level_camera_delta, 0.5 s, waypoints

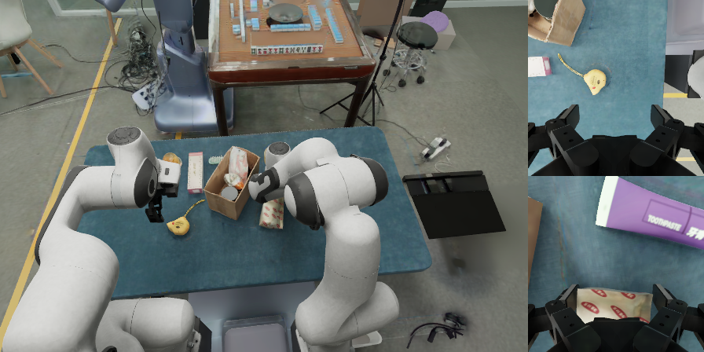R 56 1125 640, 0 100 0, 100 0 -8, 85. L -302 837 443, -1 100 0, 4 0 -100, 85. Camera 1147, 1 83 55, 100 -1 0

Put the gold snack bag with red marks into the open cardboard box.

R499502486501503500460
